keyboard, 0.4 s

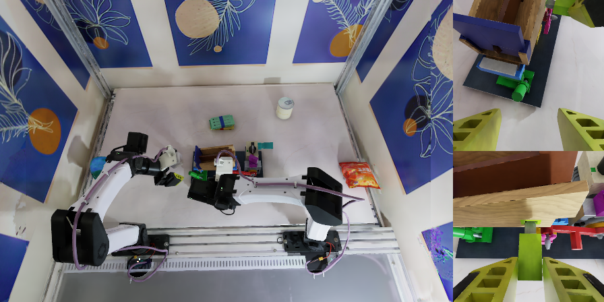R -24 825 369, 1 73 69, 100 0 -2, 20. L -187 818 395, 70 69 18, 26 -1 -96, 50. Camera 949, -2 86 51, 100 2 0

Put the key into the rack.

R> a1 f1 w6 x20
